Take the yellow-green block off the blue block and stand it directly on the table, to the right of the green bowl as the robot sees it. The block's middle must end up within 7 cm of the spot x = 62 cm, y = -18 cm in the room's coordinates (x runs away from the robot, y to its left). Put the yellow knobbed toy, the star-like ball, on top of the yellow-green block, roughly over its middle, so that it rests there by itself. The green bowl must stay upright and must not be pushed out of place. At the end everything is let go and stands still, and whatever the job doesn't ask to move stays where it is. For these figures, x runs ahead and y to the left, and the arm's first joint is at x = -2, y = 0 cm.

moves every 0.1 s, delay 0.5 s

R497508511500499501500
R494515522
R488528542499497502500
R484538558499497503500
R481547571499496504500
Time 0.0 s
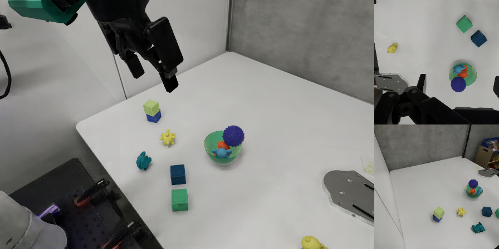C544 R485550324521598504430512570088e367490262

R480552578499496505500
R480554581499496505500
R481554582498496505500
R481554582498496505500
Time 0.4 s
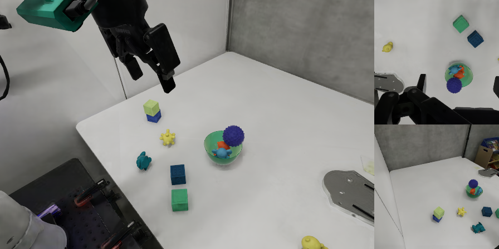C544 R484553328520598504428512569088e368490262

R481554583498496506500
R482553584498496506500
R483552586498496506500
R483553588498496506500
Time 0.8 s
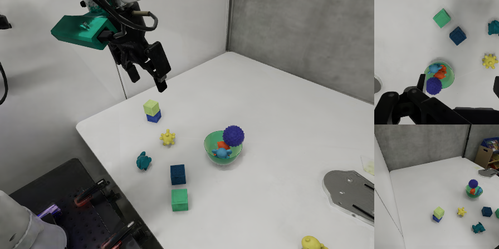C544 R476569352516599504424510564088e378484269

R482554589498497507500
R482555590499497507500
R483556590499497507500
R483557590498496506500
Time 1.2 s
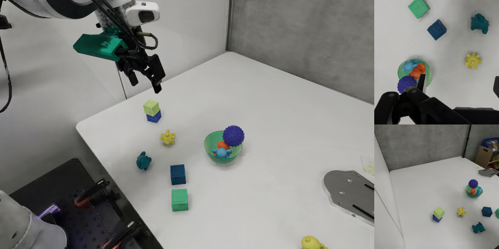C544 R468585374513599503419508559088e391480283

R484558590498496505500
R485559590498496504500
R486561589498496503500
R487563587498498502500
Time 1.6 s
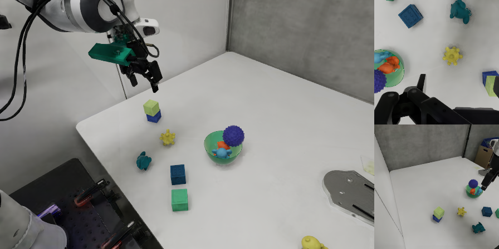C544 R461600398507600502416505554088e405481303

R488565586
R490564577
R493562568
R500553549
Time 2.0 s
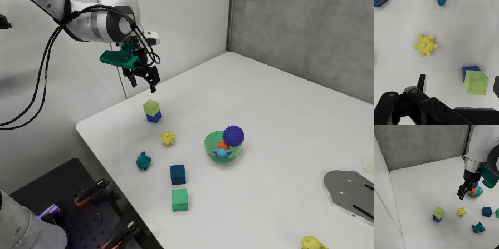C544 R453616421501600501413500549088e418490324

R505543535
R508526522499501497500
R509512514500501497500
R509503510500501497500
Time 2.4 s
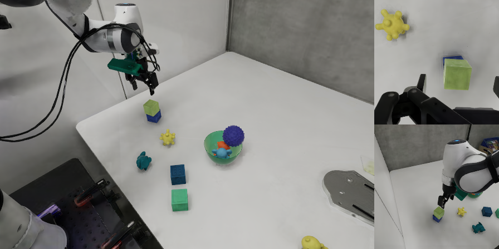C544 R446634443498600500412498547088e424506344

R508498507500501497500
R507498506500501497500
R506499504499501497500
R504501503
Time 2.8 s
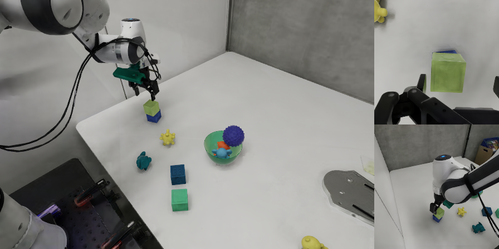C544 R444647451497600500412498548088e426518353

R502502501
hold
hold
hold
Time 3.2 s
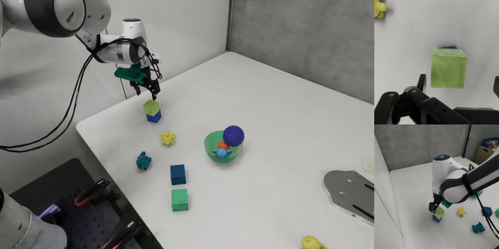C544 R446647453498600501412498548088e426519354

hold
hold
hold
hold
